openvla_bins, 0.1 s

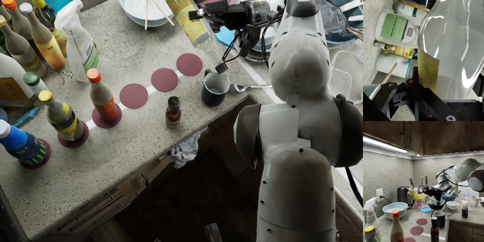R 23 -279 809, -99 16 -6, 4 -13 -99, 67. Camera 853, 7 -38 -92

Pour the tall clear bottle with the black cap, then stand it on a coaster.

127 129 129 126 130 126 79
